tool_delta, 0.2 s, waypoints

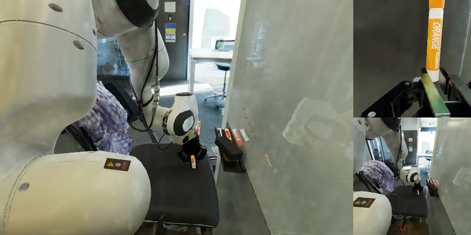R 86 553 614, 16 99 -1, 99 -16 1, 18. Camera 583, 1 45 89, 100 -1 0

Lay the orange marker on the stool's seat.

R500495531501500506482
